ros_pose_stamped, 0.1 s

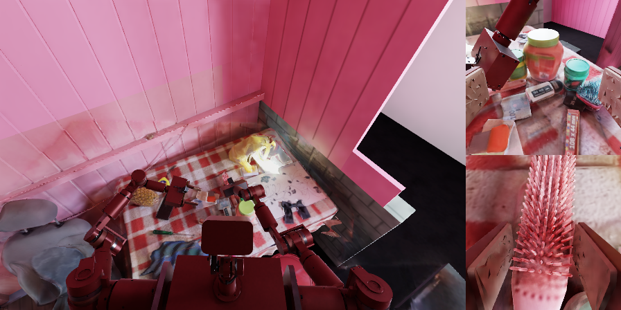R 639 28 43, 63 32 -71, 45 -89 0, 36. L 471 178 197, -8 -95 -31, -100 8 -1, 73. Camera -80 -17 1224, 63 2 -78, 3 -100 0
right_pose: {position: {x: 0.6392, y: 0.0276, z: 0.0426}, orientation: {x: -0.899, y: -0.214, z: -0.373, w: 0.088}}
right_gripper: {position: 0.0364}
left_pose: {position: {x: 0.4711, y: 0.1781, z: 0.1965}, orientation: {x: 0.547, y: -0.597, z: 0.400, w: 0.429}}
left_gripper: {position: 0.0734}

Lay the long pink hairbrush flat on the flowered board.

right_pose: {position: {x: 0.6425, y: 0.0294, z: 0.0548}, orientation: {x: -0.894, y: -0.213, z: -0.382, w: 0.092}}
right_gripper: {position: 0.0082}
left_pose: {position: {x: 0.4731, y: 0.1785, z: 0.1977}, orientation: {x: 0.548, y: -0.597, z: 0.398, w: 0.430}}
left_gripper: {position: 0.0740}
